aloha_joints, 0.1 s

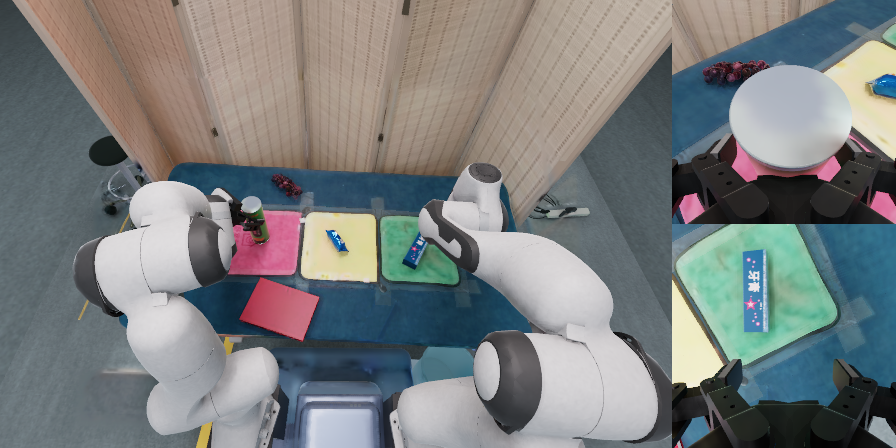R joints 11 -15 -15 -144 -7 133 -19, 453 -290 249, 7 -3 -100, -44 -90 0, 80. L joints 25 12 -9 -135 -89 145 88, 565 322 151, 58 -46 -67, -62 -79 0, 85. Camera -87 17 1123, 55 2 -84, 7 -100 2
[0.428, 0.206, -0.158, -2.359, -1.555, 2.525, 1.528, 1.00, 0.189, -0.262, -0.268, -2.507, -0.124, 2.319, -0.327, 0.94]

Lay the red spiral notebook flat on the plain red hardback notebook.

[0.443, 0.153, -0.145, -2.395, -1.515, 2.500, 1.498, 1.00, 0.189, -0.262, -0.268, -2.507, -0.124, 2.319, -0.327, 0.94]
